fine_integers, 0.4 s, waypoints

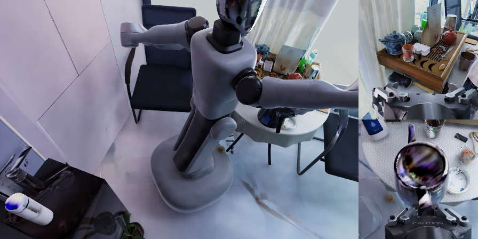R 296 -182 156, 18 27 -95, 81 -59 -1, 22. L 306 310 179, 80 -25 -55, -28 -96 2, 101. Camera -483 -580 1111, 26 52 -81, 90 -44 0
29585,-18194,15596,-26314,-13426,-4328,2194,30641,31017,17931,26097,-3518,14091,10100

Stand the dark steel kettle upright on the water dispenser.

29796,-19170,15851,-26297,-13428,-4486,0,30641,31017,17931,26097,-3518,14091,10100
